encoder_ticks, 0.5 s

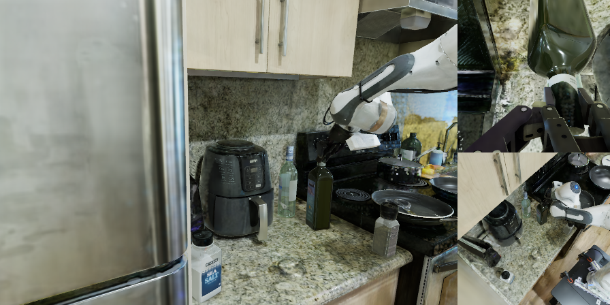R joints -1 -3 -5 -128 19 158 -30, 645 -54 280, 55 6 -83, -12 99 0, 30. Camera -160 655 522, 91 -37 -21, -37 -93 1
2042,2011,1993,595,2266,3843,1712,30

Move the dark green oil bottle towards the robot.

2039,1984,1993,601,2249,3826,1734,0
